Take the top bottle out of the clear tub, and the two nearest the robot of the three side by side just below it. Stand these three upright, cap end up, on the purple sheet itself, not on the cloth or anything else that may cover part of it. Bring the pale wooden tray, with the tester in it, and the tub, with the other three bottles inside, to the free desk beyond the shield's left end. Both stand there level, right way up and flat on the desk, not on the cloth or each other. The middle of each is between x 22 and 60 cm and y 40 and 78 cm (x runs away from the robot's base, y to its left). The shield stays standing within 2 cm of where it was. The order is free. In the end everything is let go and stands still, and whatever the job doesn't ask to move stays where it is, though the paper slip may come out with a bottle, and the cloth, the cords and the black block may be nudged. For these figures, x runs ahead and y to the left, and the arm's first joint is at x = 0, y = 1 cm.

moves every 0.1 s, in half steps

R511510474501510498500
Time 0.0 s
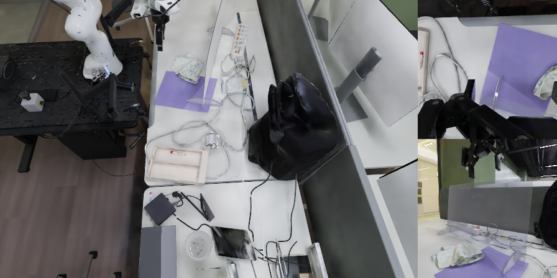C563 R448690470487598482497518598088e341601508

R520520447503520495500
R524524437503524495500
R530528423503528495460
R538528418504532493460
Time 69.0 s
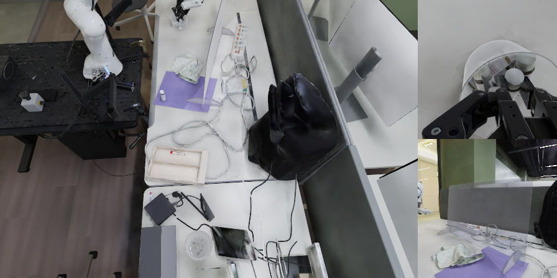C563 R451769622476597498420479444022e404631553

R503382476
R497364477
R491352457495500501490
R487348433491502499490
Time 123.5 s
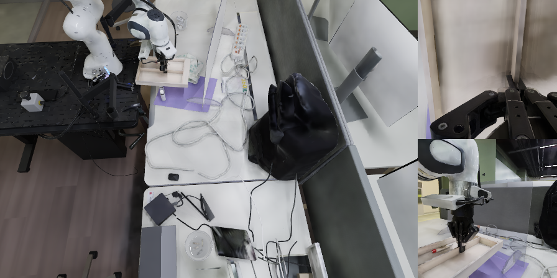C563 R442751490496600502505498600005e367600507

R525484578496502491495
R526484565496502491495
R526486569496504491495
R527486575499504490495
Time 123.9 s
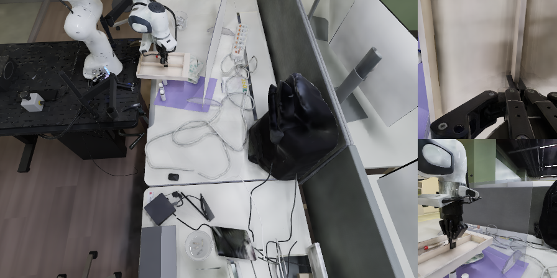C563 R441750501496600500504500600005e365600509

R528486585499504490495
R529486571499504490495
R529484576499504490495
R530484581501504491495
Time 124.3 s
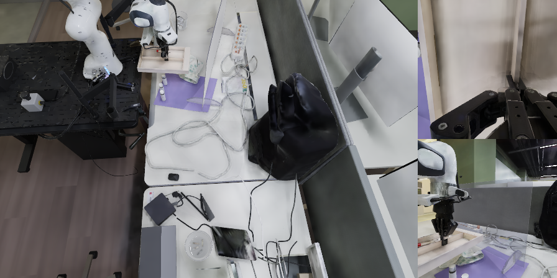C563 R441751512496600500503501600005e364600512

R530486593501504491495
R532486578501504491495
R535486582501504491495
R536486587502504492495
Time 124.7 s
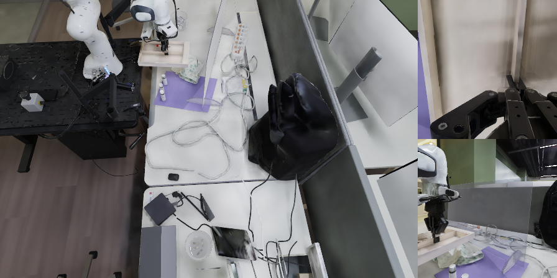C563 R440751523496600499502501600005e364600514

R539486598502504492495
R540486588502504492495
R540488592504504493495
R540492597503504495495
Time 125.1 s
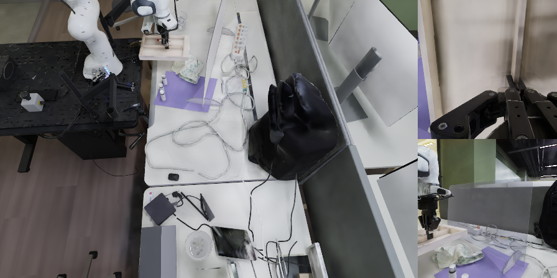C563 R440749535498600498502502600005e364600516

R540494608505504496495
R538496595505504496495
R538496600504504498495
R538496603504504498495
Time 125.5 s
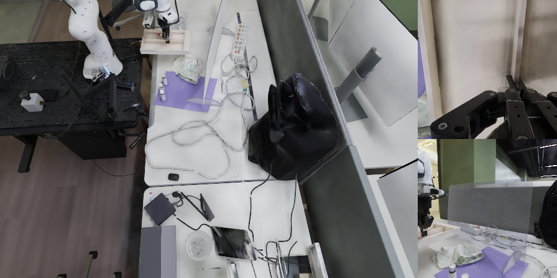C563 R441749547499600499502501600005e366600518

R538496612
R536496594
R534496598
R535496601
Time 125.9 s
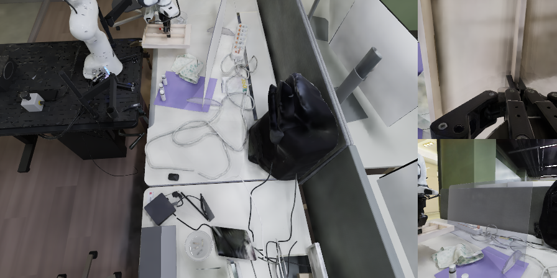C563 R441749559499600499502501600005e370601520

R535496612
R533496597
R533498600502500501495
R533498604
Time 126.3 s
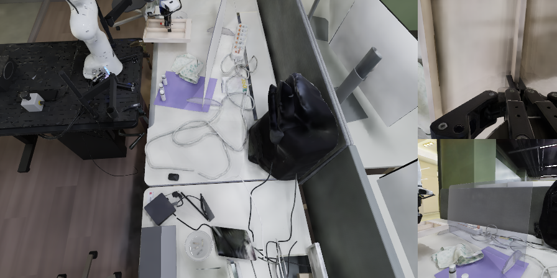C563 R441749571499600499501501600005e374602522

R534498614
R532498599
R532498601
R533500604
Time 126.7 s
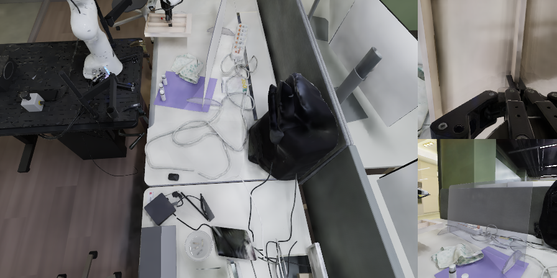C563 R442749583499600500501500600005e380604525

R534500614
R530500600
R531500603501502498495
R532502606
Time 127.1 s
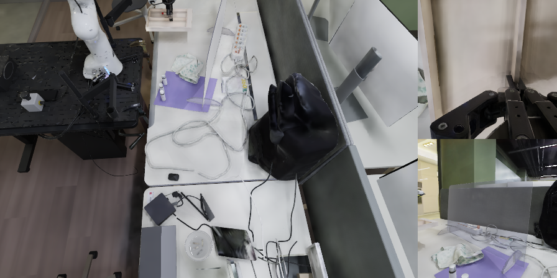C563 R442749595499600500500500600005e385607528

R534502614
R533502600
R535504601
R537504602
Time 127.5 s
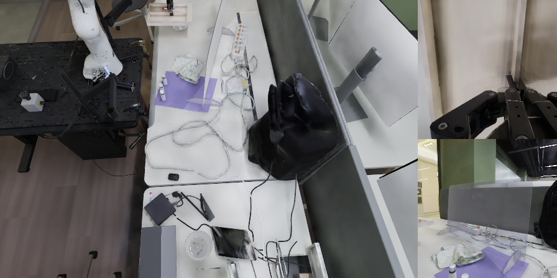C563 R442749608499600500500500600005e389610532

R538506612
R537506597498502499495
R538508600
R538510603
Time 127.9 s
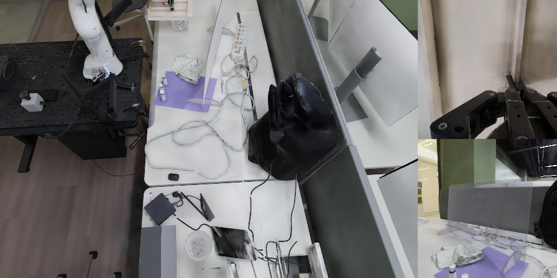C563 R442749620498600500498500600005e394614537

R540510611
R538510595
R539510598
R539512601
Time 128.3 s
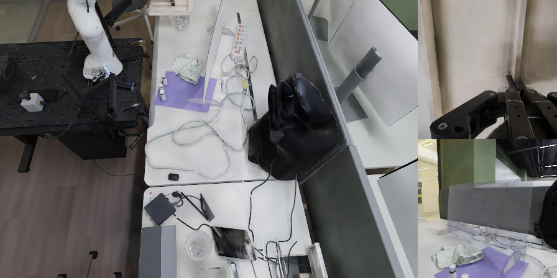C563 R442749632498600500498500600005e397619543

R540510611500504496495
R538512595
R539514598
R539514601
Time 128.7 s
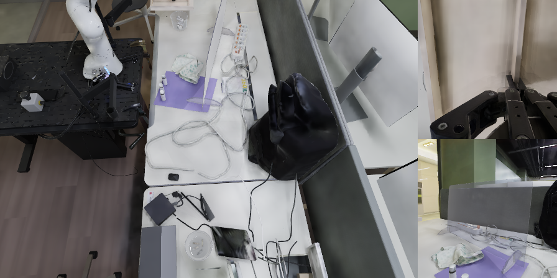C563 R443749644498600501497499600005e400625550

R541514609
R539514594498504496495
R540526597
R540536599498504496495
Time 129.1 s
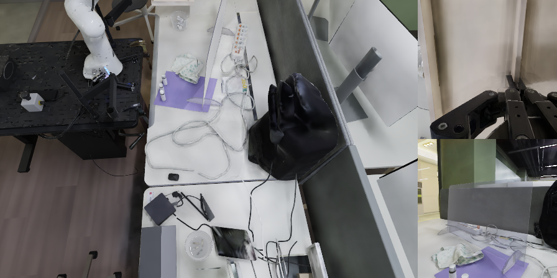C563 R443749656497600500497500600005e401633557

R541544606499504495495
R540542588499504495495
R538564572499506495495
R539582556499506495495
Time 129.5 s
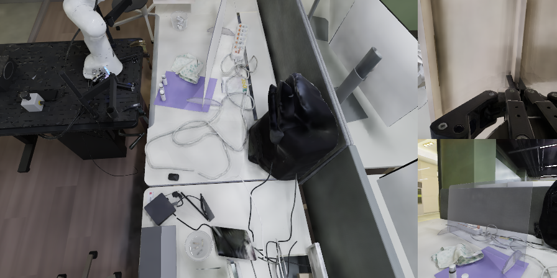C563 R444754667497600501496499600005e403643564

R538596549499506495495
R536586541499506495495
R536580533500506493495
R535570528500506493495
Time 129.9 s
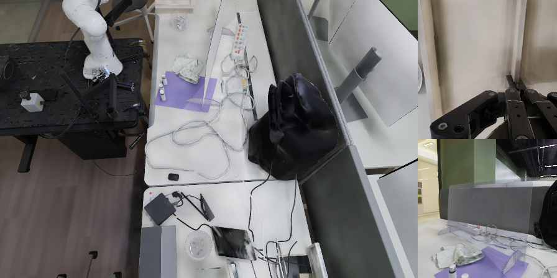C563 R444765670496600500496500600005e404653569

R535562523501506491495
R533556522501506491495
R533550522501504491495
R531544521502504489495
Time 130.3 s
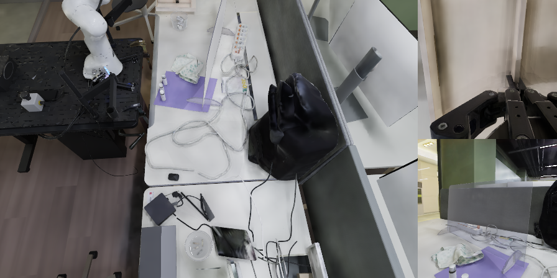C563 R444772671496600499496501600005e404658571

R533540520502504489495
R531538519502504489495
R531536519503506490495
R531536519503506490495
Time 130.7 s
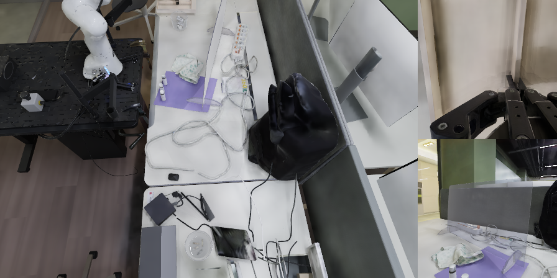C563 R444775672496600499496501600005e404660572

R532532517502506492495
R531526514502504492495
R530522516501504491495
R528518515501504491495
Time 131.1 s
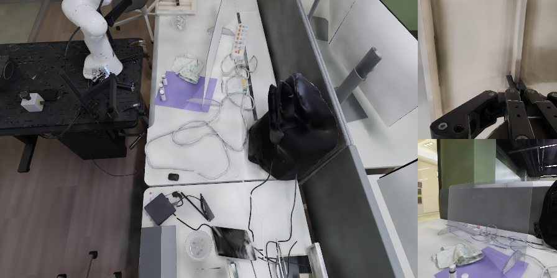C563 R445776672496600499497501600005e404662572

R529518513501504491495
R529518510501504491495
R524516510502504492495
R519510511501504494495
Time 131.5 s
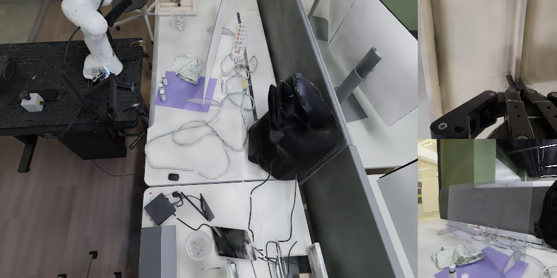C563 R447778673499600499498501600005e404664573

R511504509
R506498506
R502496504
R500496500
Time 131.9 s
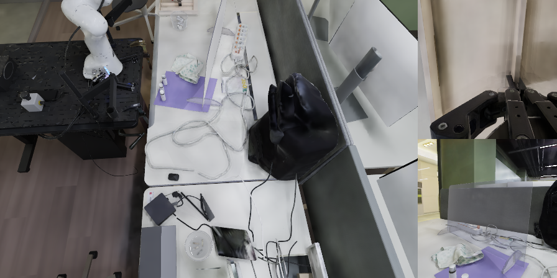C563 R448779674500600500499500600005e403666573

hold
R498500496
R498500496
R498500496
R498500496
R498500496
R498500496
R498500496
R498500496
R498500496
R498500496
R498500496
R498500496
R499498497
hold
R501496498
R500502496
R501508494
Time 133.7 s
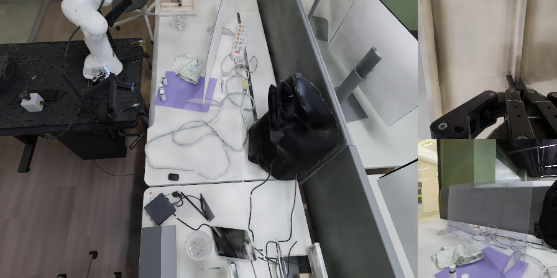C563 R448779674500600499499501600005e403666573

R501510494
R501514498
R502516501
R501516503
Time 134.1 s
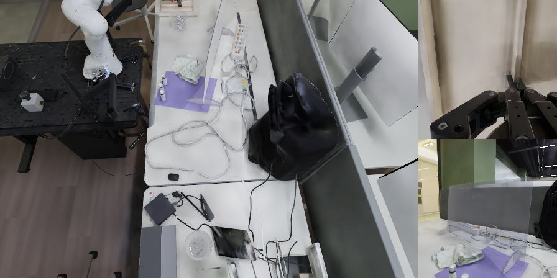C563 R448780672500600498499502600005e404666573

R501520505
R500522507
R502522508
R502524508
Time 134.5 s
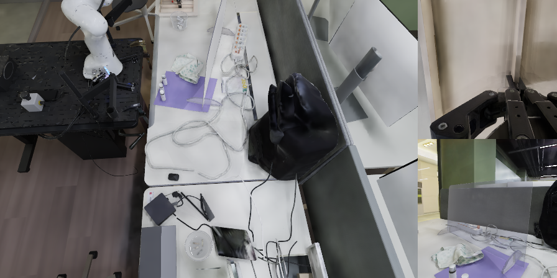C563 R448781672500600498499502600005e404666573

R502530508
R502532508
R500500500500500500495
hold
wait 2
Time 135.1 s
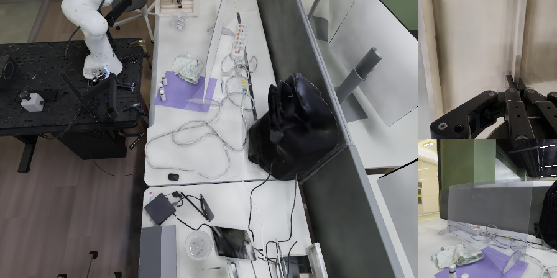C563 R448782672500600498499502600005e404666573

R500500500500500500525
R500500500500500500525
R500500500500500500523
R500500500500500500514
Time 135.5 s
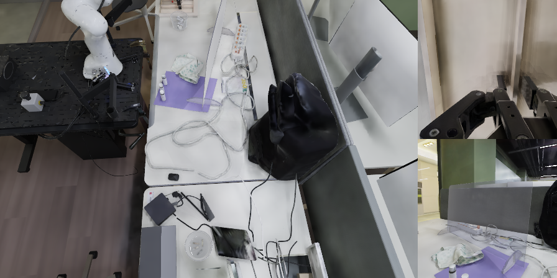C563 R448782672500600498499502600028e404666573

hold
hold
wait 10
R500474500
R500448500
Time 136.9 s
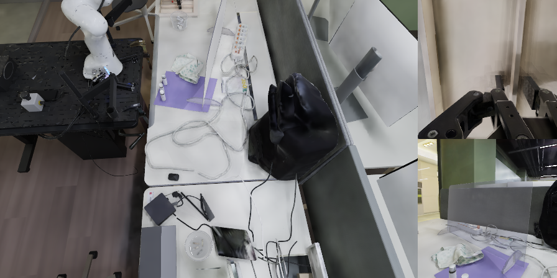C563 R449781672500600498499502600030e404665573

R498412499
R494386494
R490384489
R485392486497500505500
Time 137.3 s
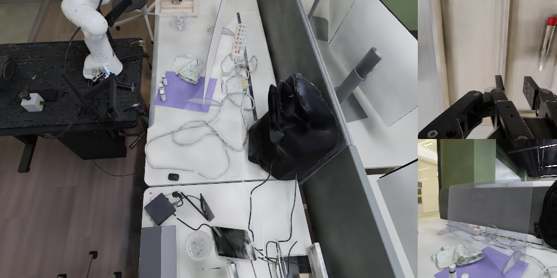C563 R450766674503600499498501600030e402658572

R482430484498500508500
R482466484498500508500
R483492485498500508500
R484504488499500509500
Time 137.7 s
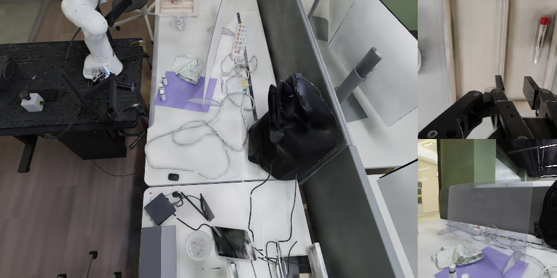C563 R450759673503600498498502600030e401653571

R486504489499500509500
R488502493500500507500
R490498497500500507500
R492496498
